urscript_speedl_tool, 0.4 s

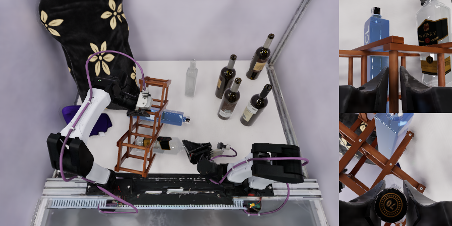R 52 868 334, -33 22 92, 9 97 -20, 27. L -107 744 424, 80 59 -7, -21 17 -96, 12. Camera 968, -2 87 49, 100 3 0

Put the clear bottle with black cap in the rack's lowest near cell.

speedl(in_tool([-0.025, 0.010, 0.002, 0.05, 0.06, 0.08]), a=5) # right
rq_move(255) # right
speedl(in_tool([0.000, 0.000, 0.000, 0.00, 0.00, 0.00]), a=5) # left
rq_move(255) # left
